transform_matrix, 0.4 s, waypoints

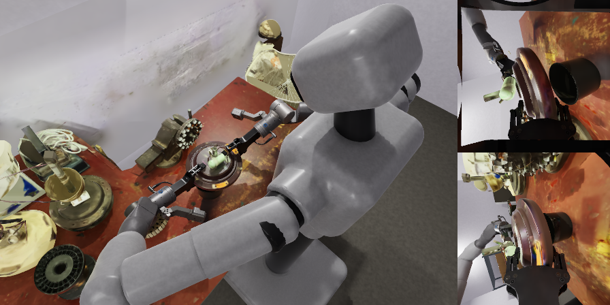R 323 21 146, 18 91 -36, -5 -36 -93, 65. L 342 140 147, 9 -94 -33, 8 34 -94, 65. Camera -69 397 975, 40 -39 -83, -71 -71 -1
right matrix: 0.983 -0.049 0.178 0.323 -0.184 -0.360 0.915 0.021 0.019 -0.932 -0.363 0.146; gripper: 0.065
left matrix: -0.993 0.076 0.092 0.342 -0.061 0.338 -0.939 0.140 -0.102 -0.938 -0.331 0.147; gripper: 0.065

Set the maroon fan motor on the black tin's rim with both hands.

right matrix: 0.982 -0.051 0.181 0.324 -0.188 -0.363 0.913 0.036 0.019 -0.930 -0.366 0.145; gripper: 0.045
left matrix: -0.994 0.070 0.088 0.340 -0.059 0.341 -0.938 0.152 -0.095 -0.938 -0.334 0.145; gripper: 0.045
